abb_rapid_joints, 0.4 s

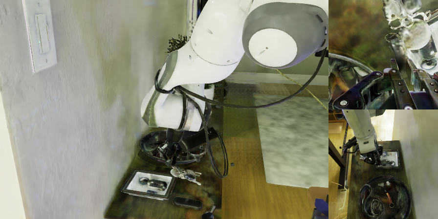R joints 1 57 -35 -103 68 158 -40, 547 -396 84, 20 -20 -96, 64 77 -3, 18. Camera 405 508 622, 17 -92 -36, -98 -18 0
MoveAbsJ [1.2,57.1,-34.6,-103.0,67.7,157.7,-39.7], vmax, fine, tool0;
g_MoveTo 18.1;

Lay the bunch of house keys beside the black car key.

MoveAbsJ [-1.0,53.3,-33.7,-110.3,74.5,160.2,-44.6], vmax, fine, tool0;
g_MoveTo 0.3;
